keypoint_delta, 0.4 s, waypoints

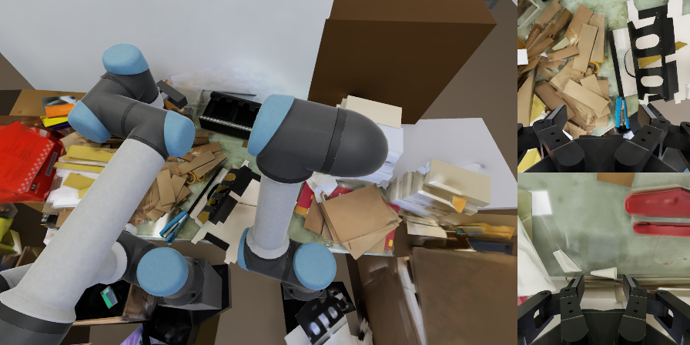R 266 928 584, 44 90 -2, 6 -1 100, 47. L -256 650 444, 2 100 -1, 77 -2 -64, 85. Camera 962, 1 88 47, 100 -1 0

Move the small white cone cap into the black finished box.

R505509498499499505498500496 L500500500
